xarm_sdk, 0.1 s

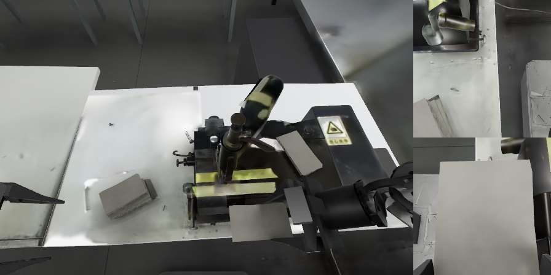R 358 -136 202, -7 67 -74, 100 5 -4, 62. L 343 241 243, 7 -80 -59, -100 -4 -5, 80. Camera 320 -10 587, 48 -1 -88, -1 -100 1
right.set_servo_cartesian([357.7, -136.0, 202.5, -176.7, -42.6, 90.9])
right.set_gripper_position(583)
left.set_servo_cartesian([342.8, 240.9, 242.6, -174.9, -53.4, -91.6])
left.set_gripper_position(756)

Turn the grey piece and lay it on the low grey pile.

right.set_servo_cartesian([382.4, -161.4, 200.1, -176.8, -42.2, 90.5])
right.set_gripper_position(544)
left.set_servo_cartesian([340.8, 240.8, 240.5, -176.4, -53.7, -90.5])
left.set_gripper_position(765)
